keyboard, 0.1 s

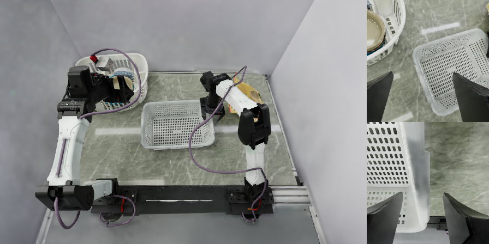R 152 855 525, 0 100 3, 100 0 6, 58. L -235 621 512, 38 45 81, 92 -23 -31, 87. Camera 962, 1 86 51, 100 -1 0

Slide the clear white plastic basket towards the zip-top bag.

R> x8
